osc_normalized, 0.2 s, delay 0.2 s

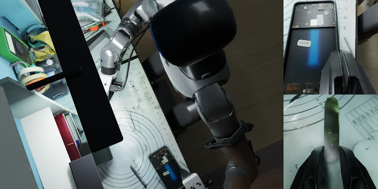R 241 -44 11, 40 60 -69, 83 -56 0, 18. L 101 286 15, 11 -76 -64, -99 -15 1, 2. Camera 196 163 879, -8 -19 -98, -92 39 0

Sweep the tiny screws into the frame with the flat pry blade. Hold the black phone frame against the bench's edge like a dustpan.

[-0.009, 0.002, 0.028, -0.004, -0.004, 0.016, 1.00, -0.066, -0.138, 0.024, 0.003, 0.002, -0.020, 1.00]
